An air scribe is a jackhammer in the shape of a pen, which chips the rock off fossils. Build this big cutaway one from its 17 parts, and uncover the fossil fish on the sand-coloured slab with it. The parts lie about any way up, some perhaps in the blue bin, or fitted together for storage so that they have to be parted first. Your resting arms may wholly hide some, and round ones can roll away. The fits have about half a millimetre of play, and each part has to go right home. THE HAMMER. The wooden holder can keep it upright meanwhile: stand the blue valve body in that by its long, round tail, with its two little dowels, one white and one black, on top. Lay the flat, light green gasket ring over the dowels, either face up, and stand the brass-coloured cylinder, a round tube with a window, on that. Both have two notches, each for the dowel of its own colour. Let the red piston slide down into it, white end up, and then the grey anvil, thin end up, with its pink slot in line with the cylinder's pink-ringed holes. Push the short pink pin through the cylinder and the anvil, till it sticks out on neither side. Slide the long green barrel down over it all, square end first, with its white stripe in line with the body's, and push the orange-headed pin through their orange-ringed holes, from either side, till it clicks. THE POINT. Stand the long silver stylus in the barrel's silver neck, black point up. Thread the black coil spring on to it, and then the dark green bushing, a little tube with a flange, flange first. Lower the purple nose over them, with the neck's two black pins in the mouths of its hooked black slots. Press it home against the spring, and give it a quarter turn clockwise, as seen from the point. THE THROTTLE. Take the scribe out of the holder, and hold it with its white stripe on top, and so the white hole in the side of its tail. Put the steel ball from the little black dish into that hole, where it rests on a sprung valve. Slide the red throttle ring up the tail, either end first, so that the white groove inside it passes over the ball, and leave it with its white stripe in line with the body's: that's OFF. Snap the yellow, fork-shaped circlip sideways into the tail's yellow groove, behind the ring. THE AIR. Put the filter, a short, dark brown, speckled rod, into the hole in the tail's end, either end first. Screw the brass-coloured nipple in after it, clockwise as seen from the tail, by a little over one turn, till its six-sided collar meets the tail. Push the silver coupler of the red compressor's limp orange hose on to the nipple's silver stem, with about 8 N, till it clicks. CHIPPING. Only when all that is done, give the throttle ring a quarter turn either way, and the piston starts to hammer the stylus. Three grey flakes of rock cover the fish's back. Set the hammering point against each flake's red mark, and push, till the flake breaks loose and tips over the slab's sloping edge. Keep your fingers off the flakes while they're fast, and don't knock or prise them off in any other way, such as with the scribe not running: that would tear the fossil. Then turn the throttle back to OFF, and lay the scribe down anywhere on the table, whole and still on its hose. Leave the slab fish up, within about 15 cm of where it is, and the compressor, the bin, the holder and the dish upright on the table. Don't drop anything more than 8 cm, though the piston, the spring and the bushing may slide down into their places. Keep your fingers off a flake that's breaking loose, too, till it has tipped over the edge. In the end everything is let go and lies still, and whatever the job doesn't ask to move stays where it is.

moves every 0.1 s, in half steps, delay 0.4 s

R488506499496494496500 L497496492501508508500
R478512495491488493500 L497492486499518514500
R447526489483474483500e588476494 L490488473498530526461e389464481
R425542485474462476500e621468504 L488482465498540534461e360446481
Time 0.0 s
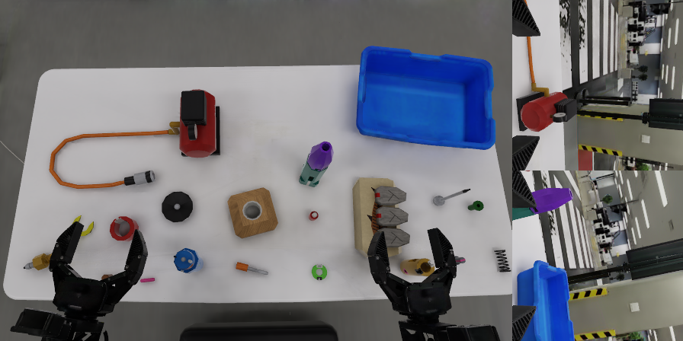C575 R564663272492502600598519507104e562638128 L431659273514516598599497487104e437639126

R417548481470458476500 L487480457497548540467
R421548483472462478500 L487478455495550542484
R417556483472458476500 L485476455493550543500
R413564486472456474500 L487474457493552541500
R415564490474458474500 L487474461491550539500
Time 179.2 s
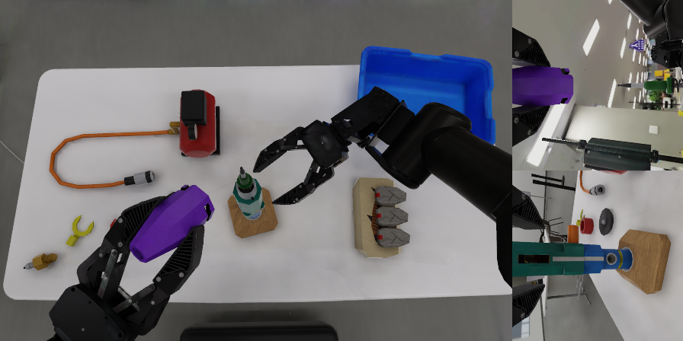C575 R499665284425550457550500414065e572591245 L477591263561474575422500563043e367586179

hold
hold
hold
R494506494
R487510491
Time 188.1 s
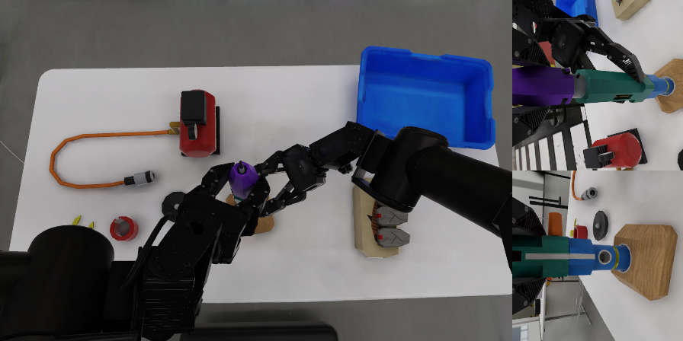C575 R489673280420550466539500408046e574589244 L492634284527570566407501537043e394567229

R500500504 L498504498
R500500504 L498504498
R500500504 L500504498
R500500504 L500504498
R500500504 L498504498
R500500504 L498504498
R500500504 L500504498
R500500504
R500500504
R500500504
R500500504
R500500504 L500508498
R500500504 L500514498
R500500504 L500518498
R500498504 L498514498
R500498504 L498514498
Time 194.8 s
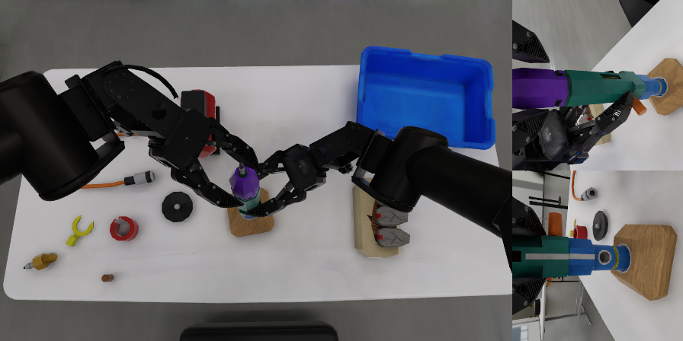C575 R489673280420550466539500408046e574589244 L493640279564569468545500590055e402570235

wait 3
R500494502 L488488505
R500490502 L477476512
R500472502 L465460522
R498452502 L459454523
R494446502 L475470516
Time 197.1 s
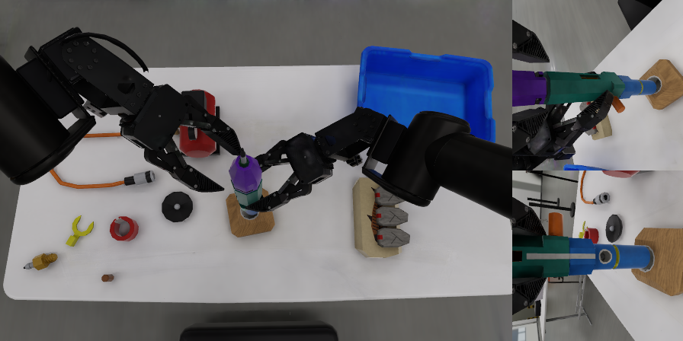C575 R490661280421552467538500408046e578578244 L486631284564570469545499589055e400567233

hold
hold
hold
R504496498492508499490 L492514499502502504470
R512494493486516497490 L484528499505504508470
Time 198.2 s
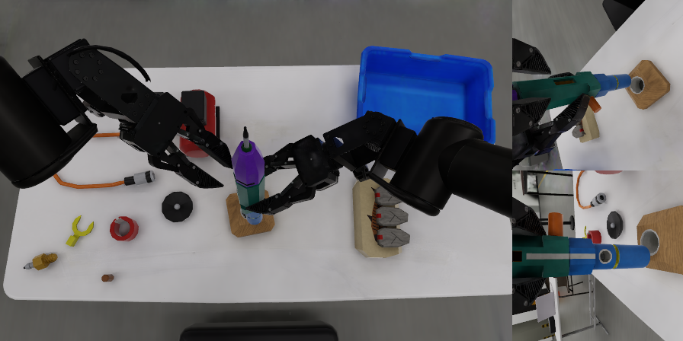C575 R492658279417549472523484404046e583573241 L481639284557577471548497587028e400568233

R541494483453540487490 L446594496518512527500e511494507
R539496485455538489490 L442592498518512529500
R539500487455540489490 L440596500518512529500
R541500489453542487490 L436604498518512529500
R543502489451540487490 L439600494516512527500
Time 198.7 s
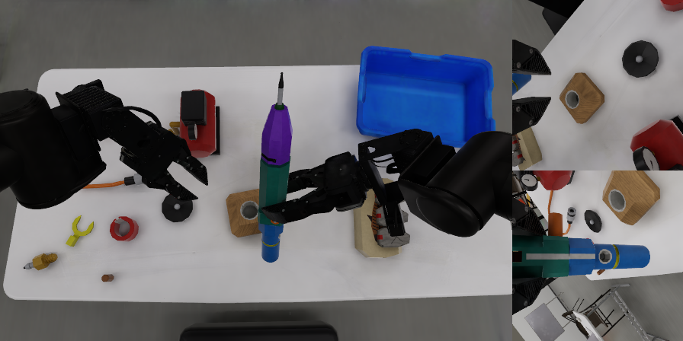C575 R501655276414550486480443421046e593564235 L467665284534592481558496582026e400569234

R542504493453540489490 L447592493516510527500
R542508497455538491490 L464566494511508519500e529502516
R540508497457536491490 L475544492507506512500e527496514
R542510499453540491490 L482516501505502508500
R546510501447542491490 L492504503
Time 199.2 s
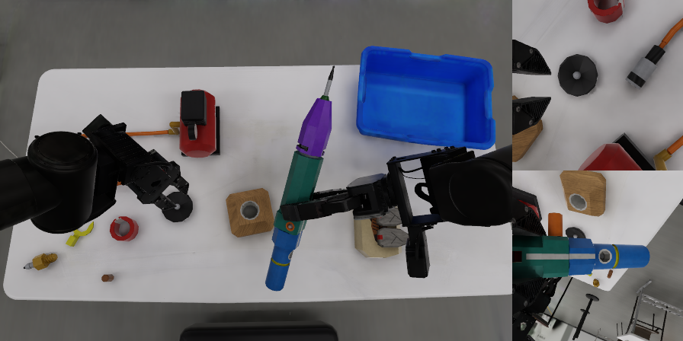C575 R511655273416555496450420466046e597559230 L451689285508600496567498575026e404571236

R548516503443544490490 L498498504
R546518505443544490490 L496498504
R544518505445538494490 L496498502e510488503
R540520505450534495490 L496498502e512486505
R536524506449532493490 L498496504
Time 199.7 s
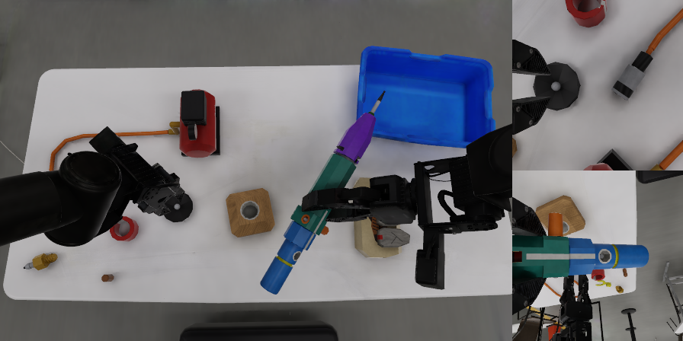C575 R520656274420560502442423525046e598558230 L447697284500600500569500572026e408572239

R536524504448532495490e491524515
R532522506448528497490e495532512
R528520506448526499490
R514514501472512500490
R507510491494502498490
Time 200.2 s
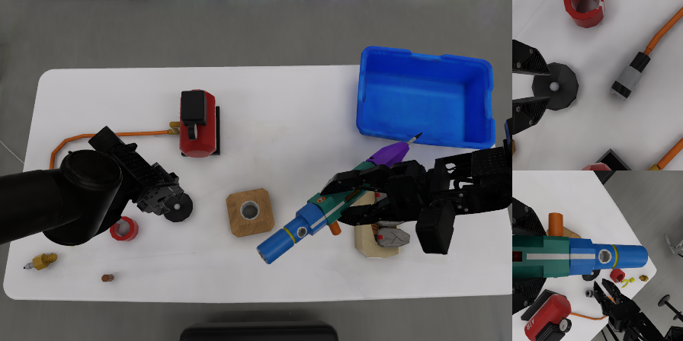C575 R529659277424565499457451576046e593559234 L447697285500600500569500572026e410571239

R501502490
R501500492
R501502492
R501502492
R502502494
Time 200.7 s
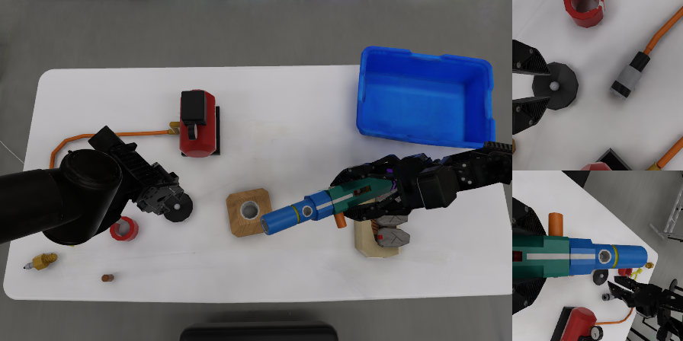C575 R533662279424564494471474592046e592564235 L447697285500600500569500572026e410570240

hold
hold
R506506506478508501490
R513510513460516501490
R511512517464518500490
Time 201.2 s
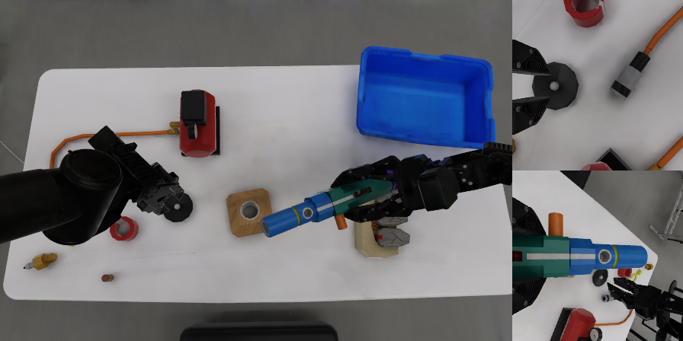C575 R533662279424564493470474592046e592564236 L447697285500600500569500572026e410570240

R505508514472512502490
R501502510486506501490
R499500508
R496496504
R496496504
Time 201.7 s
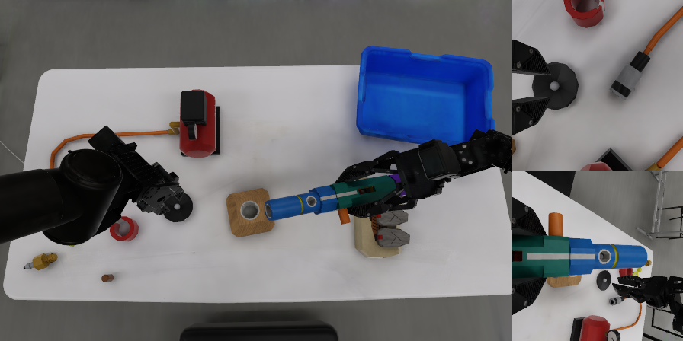C575 R536664281422561484479499598046e592568237 L447697285500600500569500572026e410570240

R498496504
R498496504
R498496504
R498496504
hold
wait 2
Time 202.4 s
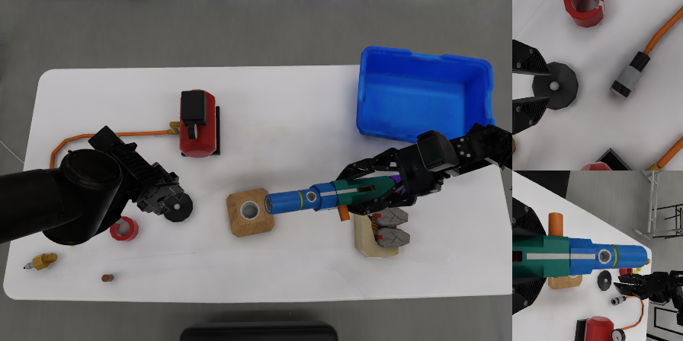C575 R536664281422561484480500598046e591570237 L447697285500600500569500572026e410570240

hold
L500510498
L502520498
L502534494
L500538496
L500536496
L500526496
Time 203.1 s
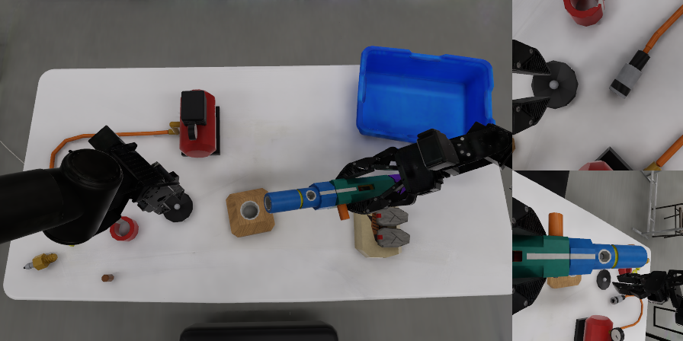C575 R535664281422561484480500598046e591570237 L447698285500600501569499572026e410571240

L502520496e516504507
L502518498e518502507
L498516498
L498516498
L500516494
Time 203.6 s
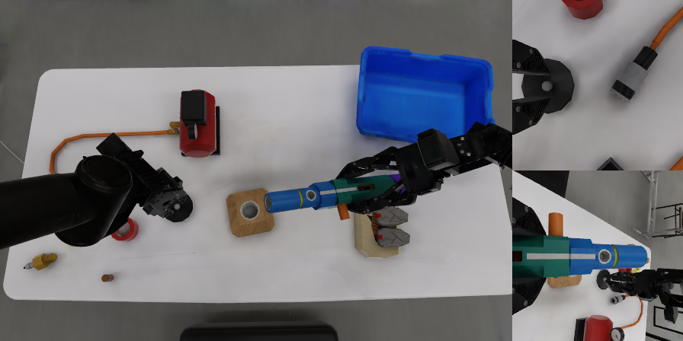C575 R535664282422561484480500598046e591570237 L448705284500600501569500573026e412576241

L500514496
L500512498
L500508496500500500480
L500506496500502498480
L500504496500502500486
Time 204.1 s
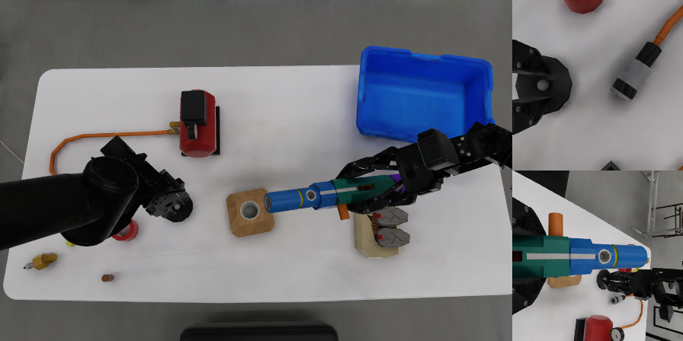C575 R535664282422561484480500598046e591570237 L448708284500600501569500572026e415577242

L496504498500500500494e506498502
L496504498498500500494
L496504498498500502494
L496504496
L498502496
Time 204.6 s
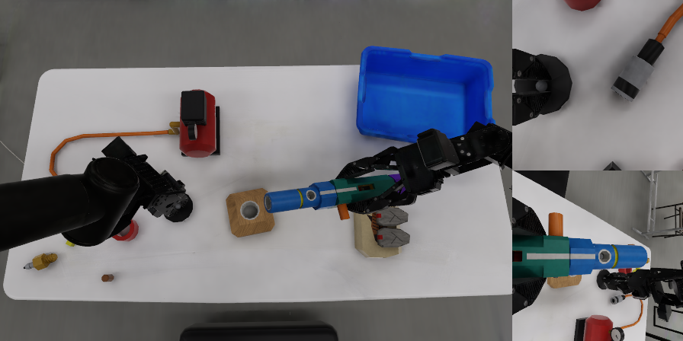C575 R535664282422561484480500598046e591570237 L448709284501600501569499572013e415578242

L500502496
L500502496
L498502496
L498502496
L498502496
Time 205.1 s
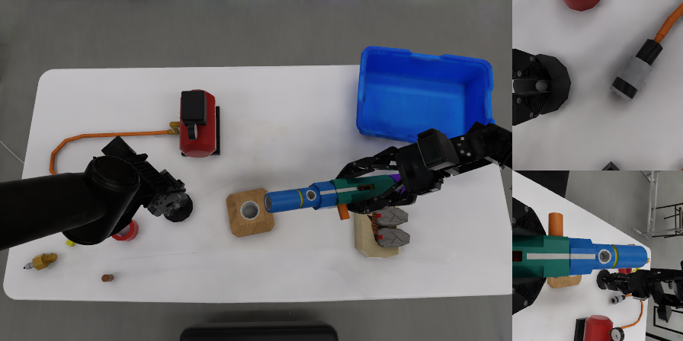C575 R535664282422561484480500598046e591570237 L448709285500600501569499572013e416577243

L498502496
L498502496
L498502496
L498502496
L498502496
L498502496
L498496496
L498490496
L506462500
L513434507
L531406518506500500490
L547390519508502501490
L561382518508504501490
L563384514506504502490
L565388512504504500490
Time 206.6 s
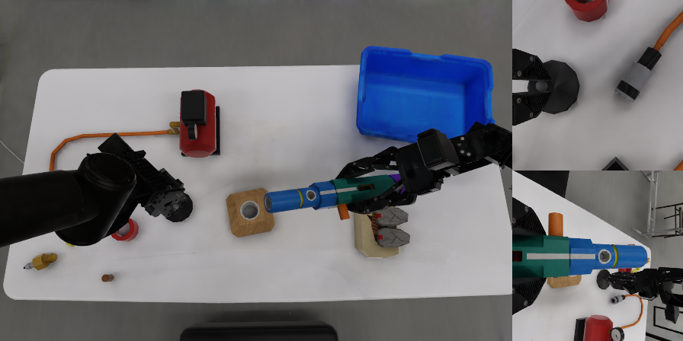C575 R535664282422561484480500598046e591570237 L449701283499600500569501572013e415571242

L565390510504506500490
L569394508506506500490
L572394503504506498490
L576396499502508498490
L580398499504508498490
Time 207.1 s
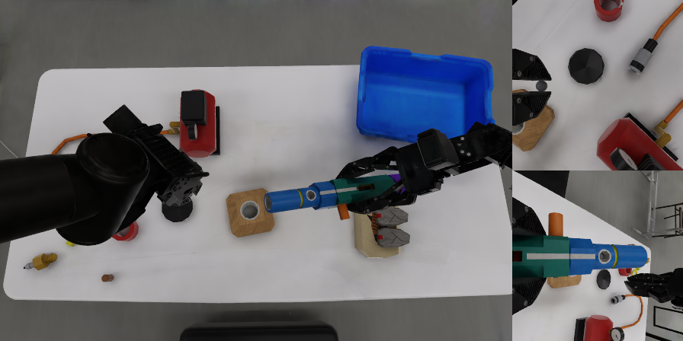C575 R535664282422561484480500598046e591570237 L463674285497600503571500570013e419553239

L588404494502510498490
L590408492502512496490
L598420490500514496490
L603430487498516496490
L615462486498520496490e557518518
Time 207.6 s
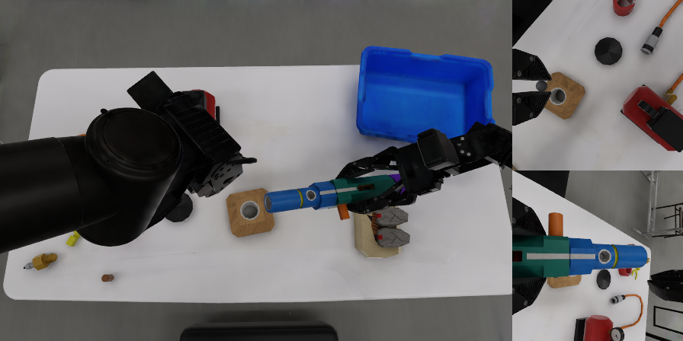C575 R535664282422561484480500598046e591570237 L481650284497600504575500566013e426542235

L619488486498524498490e566538526
L603526485496522498490
L586546492496520498490
L546544499498512500490
L522530499e507546520
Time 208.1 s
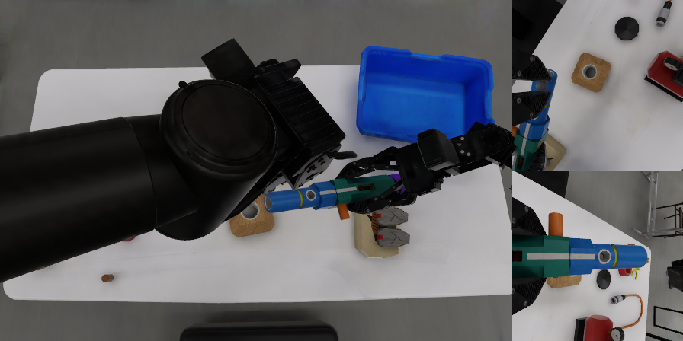C575 R535664282422561484480500598046e591570237 L506635281499600503584500554013e438540236

L508510501e495530512
L508502495
L504496500
hold
hold
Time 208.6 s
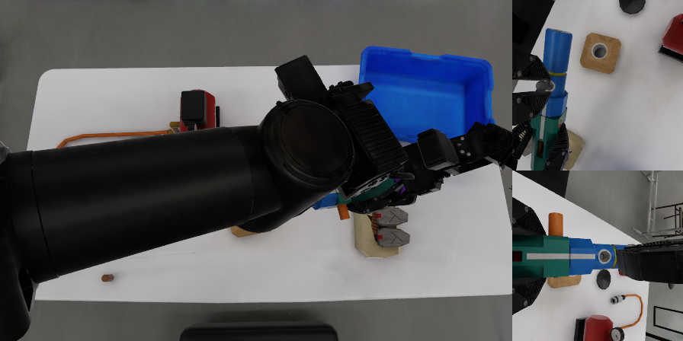C575 R535664282422561484480500598046e591570237 L520644279499600501590501544013e449550241

hold
L500502500
L498506500500500498490
L496510500498500496490e479524509
L494514498498500494490e473530512
L500516494
L502512496
L502510498
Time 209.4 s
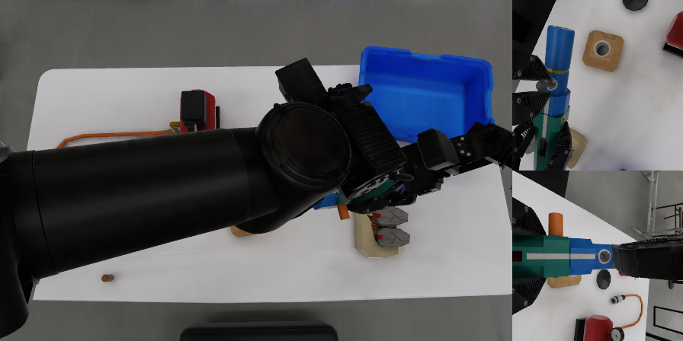C575 R535664282422561484480500598046e591570237 L520644279500600501590500544013e448552242

L502510500e493524509
L500506500e492522507
L504504494
hold
hold
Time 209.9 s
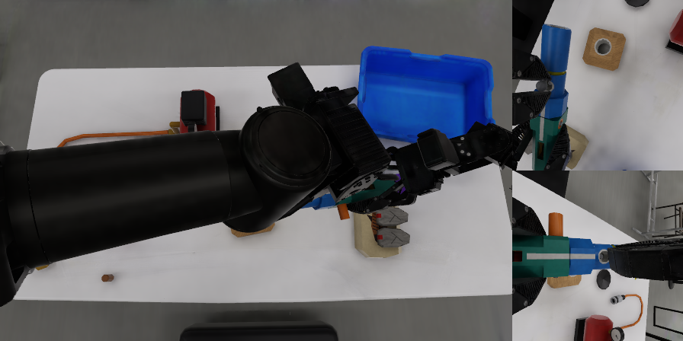C575 R535664282422561484480500598046e591570237 L519646279502600500590498544013e444556244

hold
hold
L500500500500500500514
L500500500500500500507
L500500500500500500505
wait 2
